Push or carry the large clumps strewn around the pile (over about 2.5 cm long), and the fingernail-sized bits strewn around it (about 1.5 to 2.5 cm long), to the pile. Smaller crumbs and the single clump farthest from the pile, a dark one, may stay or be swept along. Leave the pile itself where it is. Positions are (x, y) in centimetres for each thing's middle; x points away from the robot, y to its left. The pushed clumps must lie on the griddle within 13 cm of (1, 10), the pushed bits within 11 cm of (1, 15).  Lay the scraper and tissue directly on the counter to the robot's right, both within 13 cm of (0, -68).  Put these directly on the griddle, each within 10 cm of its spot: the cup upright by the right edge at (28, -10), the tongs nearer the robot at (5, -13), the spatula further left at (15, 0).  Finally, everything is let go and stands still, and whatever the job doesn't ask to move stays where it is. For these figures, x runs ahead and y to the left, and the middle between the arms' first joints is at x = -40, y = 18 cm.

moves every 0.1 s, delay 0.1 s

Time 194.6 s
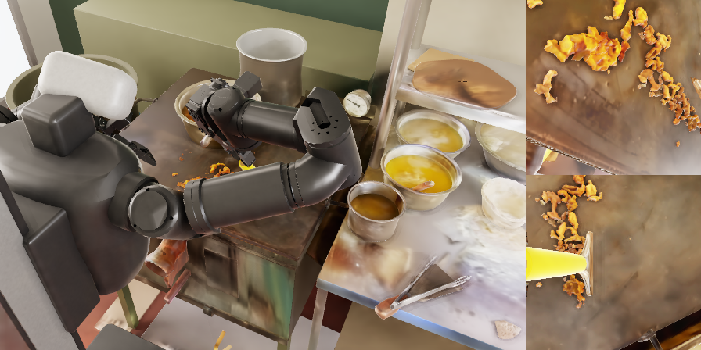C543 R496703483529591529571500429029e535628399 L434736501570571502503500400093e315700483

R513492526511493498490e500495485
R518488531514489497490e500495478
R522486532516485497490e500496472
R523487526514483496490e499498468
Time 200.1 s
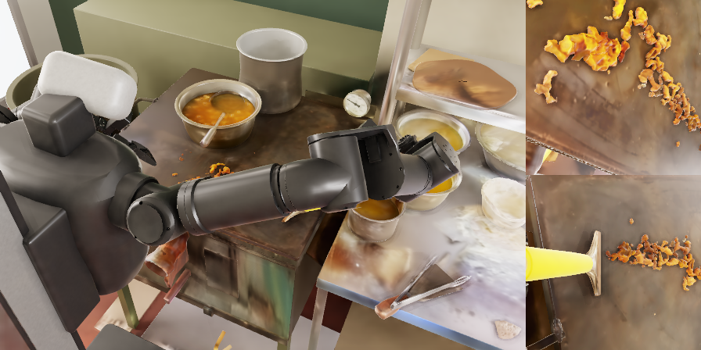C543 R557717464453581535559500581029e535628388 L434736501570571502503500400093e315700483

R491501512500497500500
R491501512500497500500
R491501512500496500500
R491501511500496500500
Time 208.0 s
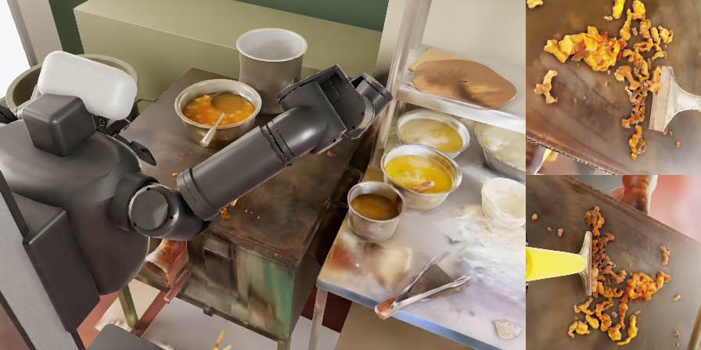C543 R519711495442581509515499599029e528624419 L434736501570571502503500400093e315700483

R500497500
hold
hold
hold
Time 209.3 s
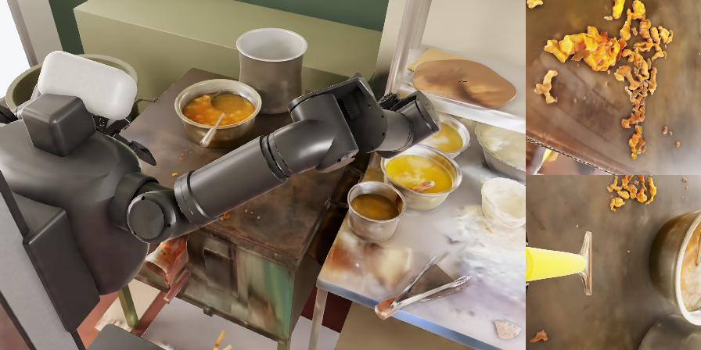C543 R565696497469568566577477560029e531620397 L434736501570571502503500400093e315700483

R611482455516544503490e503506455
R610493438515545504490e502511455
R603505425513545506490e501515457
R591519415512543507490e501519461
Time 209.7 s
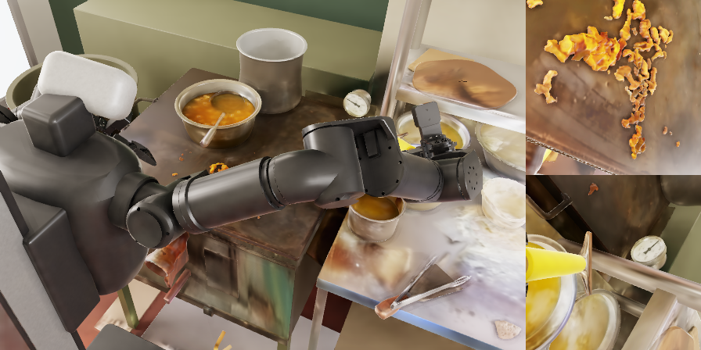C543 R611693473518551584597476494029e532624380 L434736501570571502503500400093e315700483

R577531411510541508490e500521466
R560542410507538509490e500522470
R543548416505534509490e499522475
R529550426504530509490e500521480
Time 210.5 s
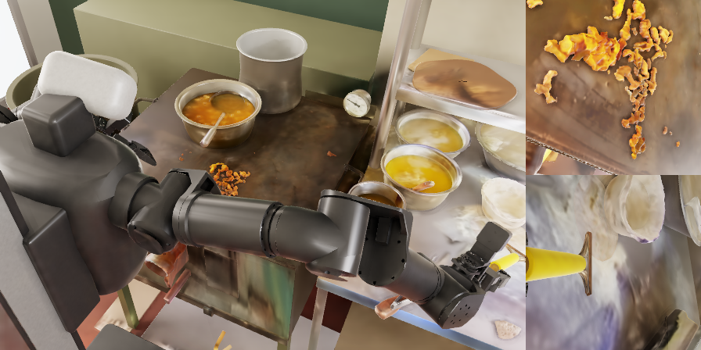C543 R641728413569553549558499419029e532639363 L434736501570571502503500400093e315700483

R501506494e500503499
R502499499
R502497500
R502497500
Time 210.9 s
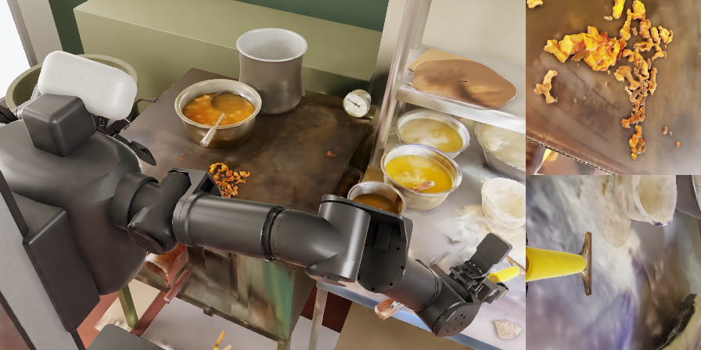C543 R641730412570553548557500418029e532640362 L434736501570571502503500400093e315700483

R502497501
R501498501
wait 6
R499505499499500500505
R498511498
R496516498
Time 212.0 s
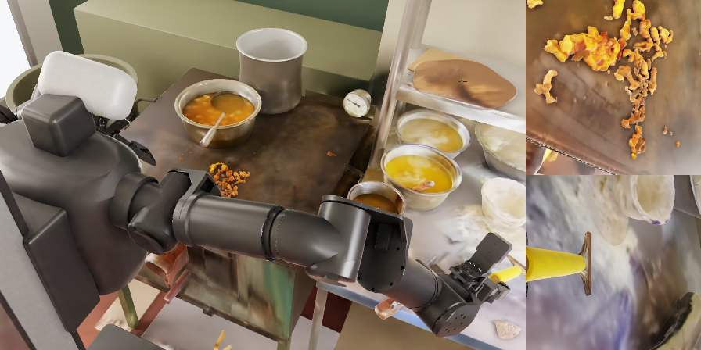C543 R641730412570553548557500418029e532641362 L434736501570571502503500400093e315700483

R496517496
R496517495
R496517495
R495520495
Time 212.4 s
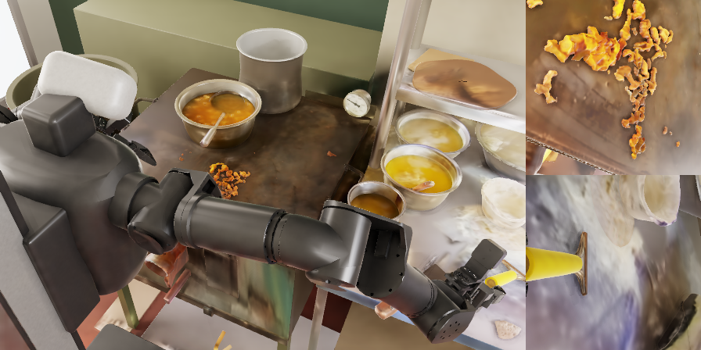C543 R641735412570552548557500418029e532644362 L434736501570571502503500400093e315700483

R495521495
R494521495
R494520494
R495520494
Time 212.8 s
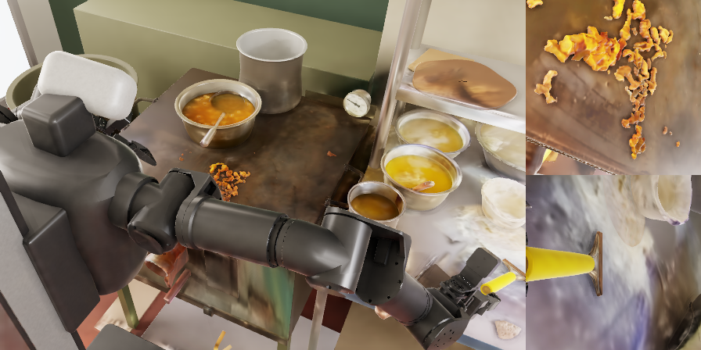C543 R640741411571552548557500417029e533648362 L434736501570571502503500400093e315700483

R495519495
R494519495
R495520495
R495521495
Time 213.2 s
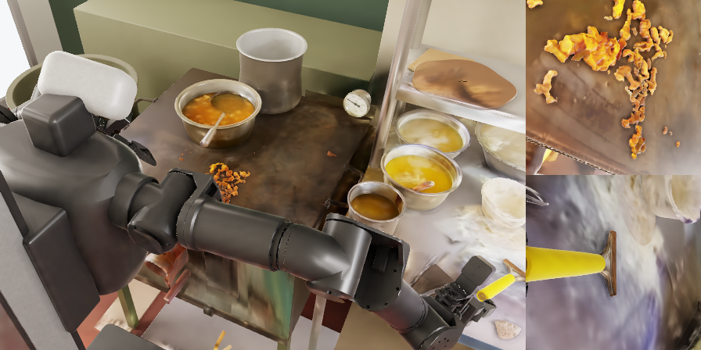C543 R639746410571552548556500417029e533652363 L434736501570571502503500400093e315700483

R494520496
R494520496
R495518496
R496512497500500501514
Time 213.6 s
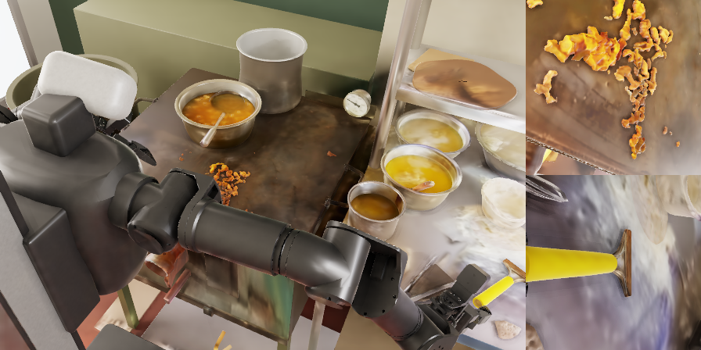C543 R638752409571552548556500417029e534656363 L434736501570571502503500400093e315700483

R497507498500500501513
R497505498499500501510
R497505498
R497505498
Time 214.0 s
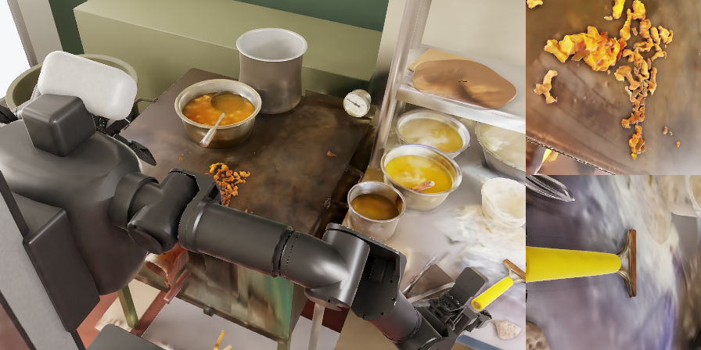C543 R638753409571552548556500417040e534658363 L434736501570571502503500400093e315700483

R498504498
R498504498
R497497498
R496490497
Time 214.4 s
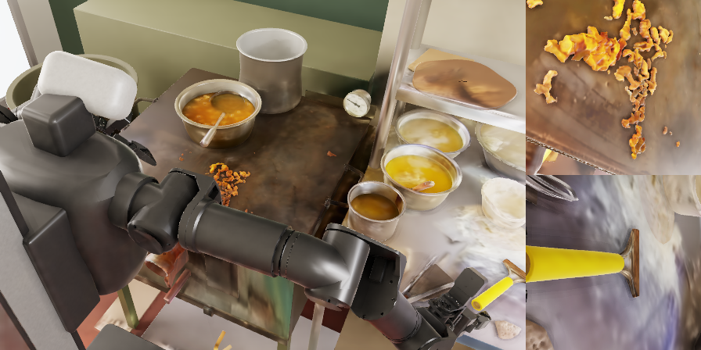C543 R636753409570553548556500417040e533656363 L434736501570571502503500400093e315700483

R497485496
R497485497
R496487497
R496486496
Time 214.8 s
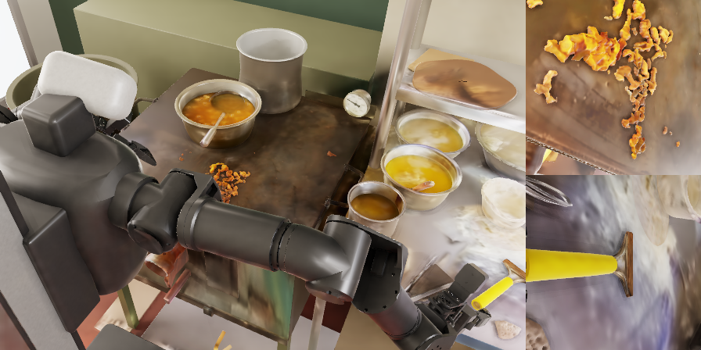C543 R635747408570553548556500417040e533650362 L434736501570571502503500400093e315700483

R496486496
R496487497
R498492499
R500497500
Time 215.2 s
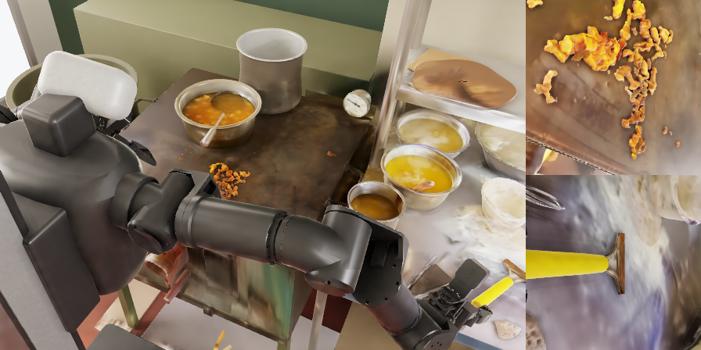C543 R634743406570553547556499417040e532645362 L434736501570571502503500400093e315700483

hold
hold
R502497499e500497501
R505489498499500502500e500489503
R507478501497500504500e499476508
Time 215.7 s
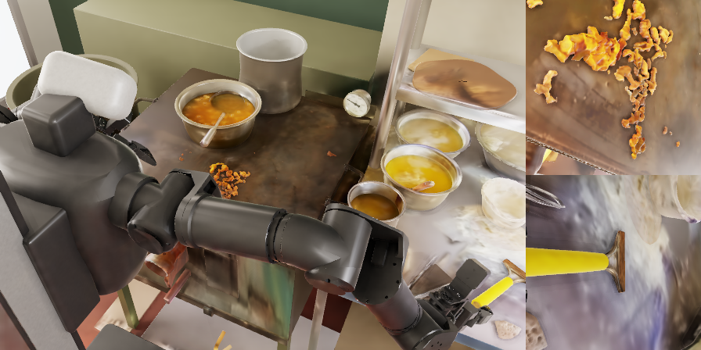C543 R634743405569555547556500417040e532642363 L434736501570571502503500400093e315700483

R509465510497499505500e499466516
R503462526497496507500e499461525
R493464545496493510500e498460535
R478471565496491512500e497462545
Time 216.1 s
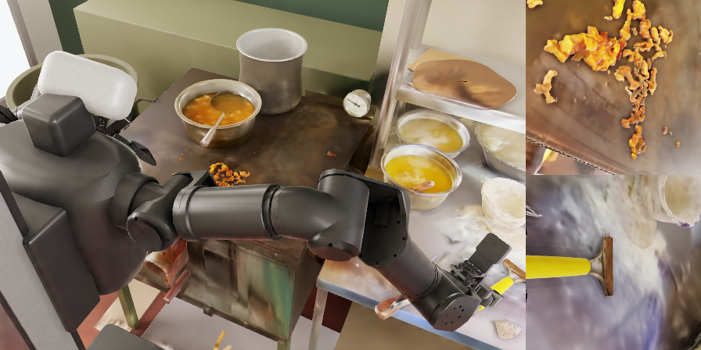C543 R634729413560566546559503419040e532629373 L434736501570571502503500400093e315700483

R463481582497488514500e496468553
R445497590496486517500e495477557
R434510586496486518500e494485556
R431516577496487517500e494492550
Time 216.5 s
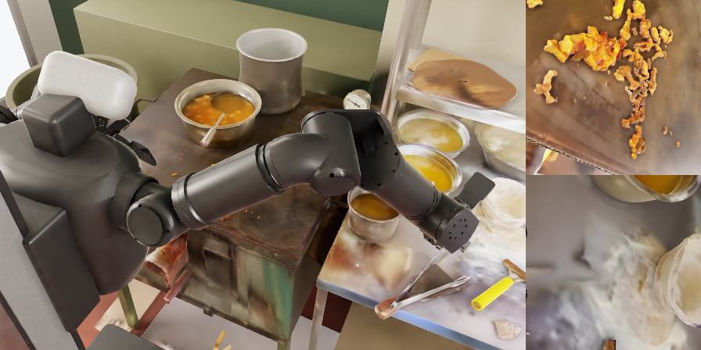C543 R615725447535579551570515430040e530618392 L434736501570571502503500400093e315700483

R439519556496490514500e495498539
R460512535498494509500e496500524
R483505514499497504500e498500510
R496501504
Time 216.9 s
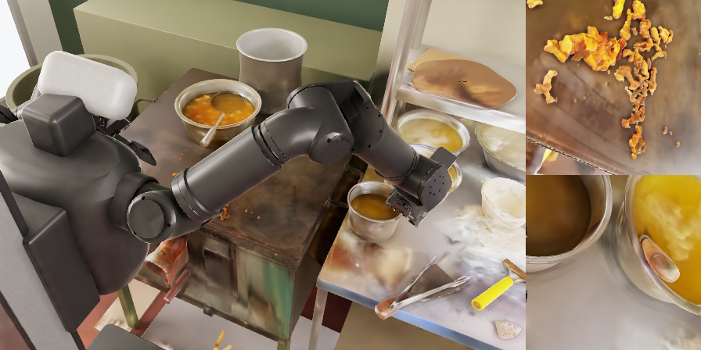C543 R598730463518585550573522436040e529617404 L434736501570571502503500400093e315700483

hold
R499500502
R498500502
R498499502
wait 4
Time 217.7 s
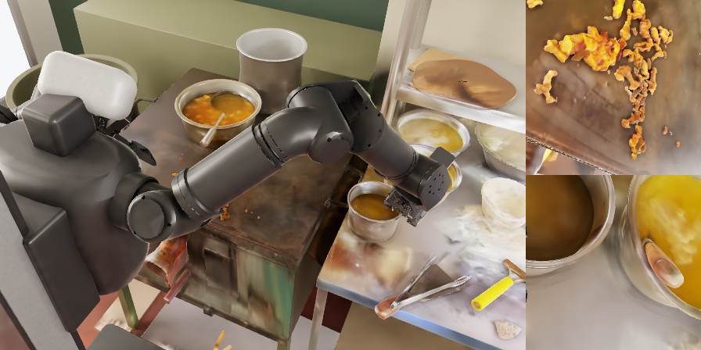C543 R598730463518585550574523436040e529618405 L434736501570571502503500400093e315700483

R501505504
R502510507
R503513507
R504514506
R503511505
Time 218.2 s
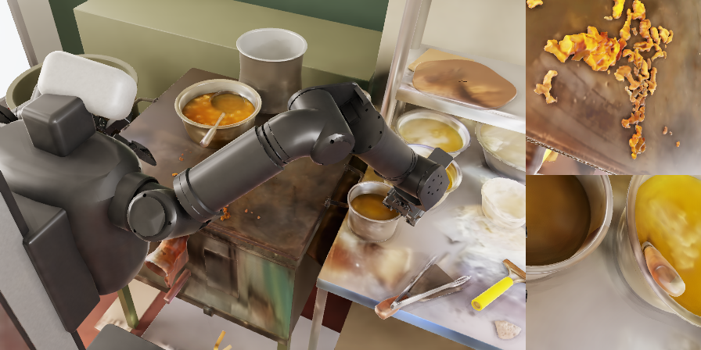C543 R598734466517584551574523437040e530620407 L434736501570571502503500400093e315700483

R503511505
R504512506
R504513507
R504514507
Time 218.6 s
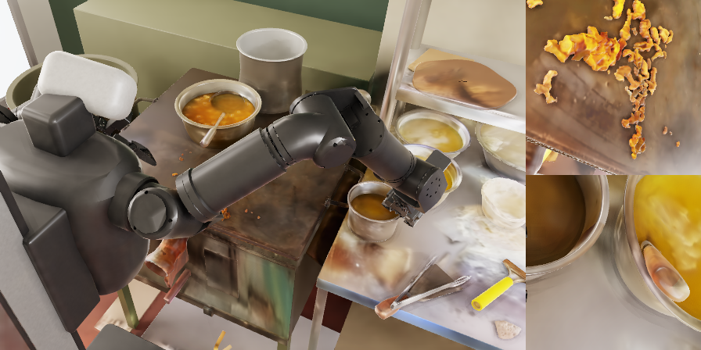C543 R599739469517584551574523437040e531624409 L434736501570571502503500400093e315700483

R503511505
R502506501500501500460
R502502499500501499460
R502501499500501499470
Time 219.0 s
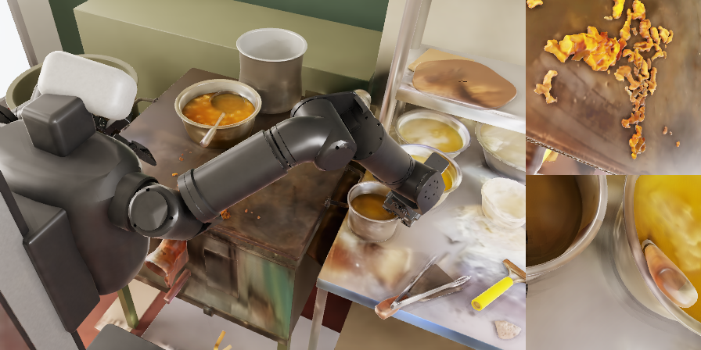C543 R600741471518584550574522436011e532627411 L434736501570571502503500400093e315700483

R500501499500500500489
R501500499500500500493
R501500500500500500493
R501500500500500500493
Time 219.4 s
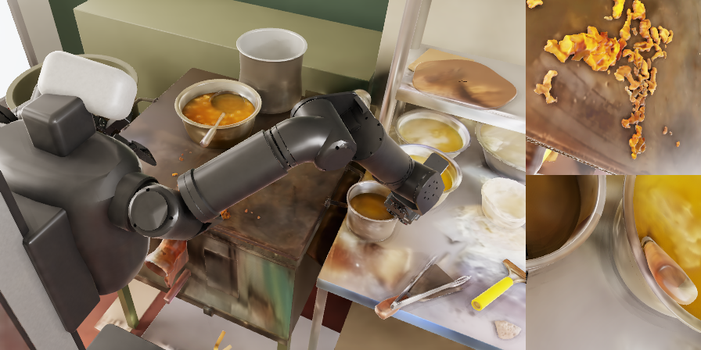C543 R600741470518585550574522436008e532627411 L434736501570571502503500400093e315700483

hold
R498494501
R495489502
R495485504
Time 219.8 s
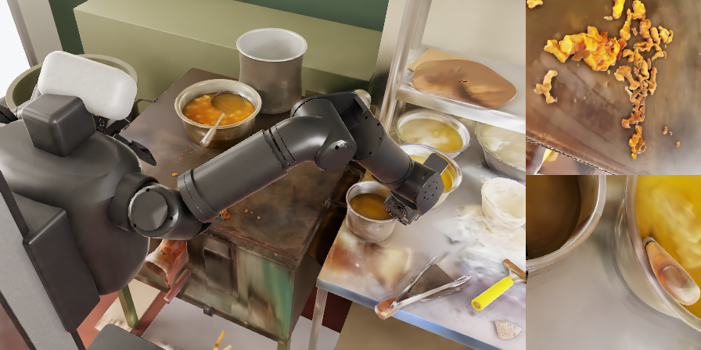C543 R598741469517585549573522436008e532626411 L434736501570571502503500400093e315700483

R497481507
R499481508
R498482507
R497482506
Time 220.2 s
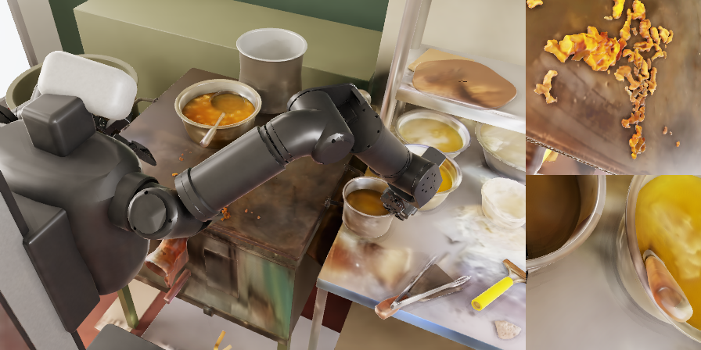C543 R596736470517585549574522436008e530621410 L434736501570571502503500400093e315700483

R496481507
R497480508
R498482507
R501488506
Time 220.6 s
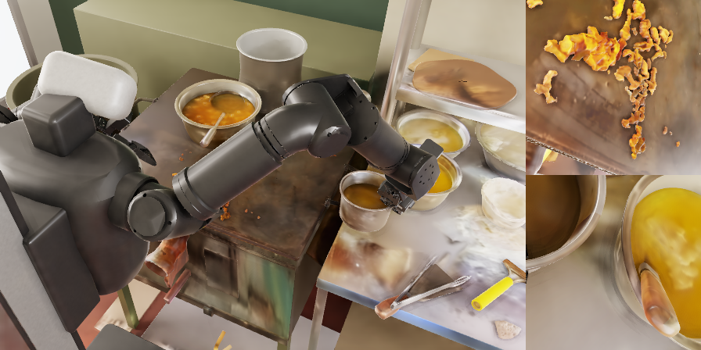C543 R594731472517585549574522436008e528618409 L434736501570571502503500400093e315700483

R503493504
R503495503
R503495503
R503495503
R503495503
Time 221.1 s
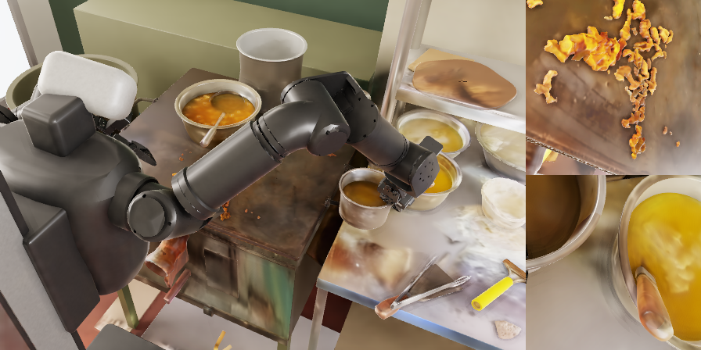C543 R594730472517585549574522436008e528617409 L434736501570571502503500400093e315700483

R502496503
R501498502
hold
hold
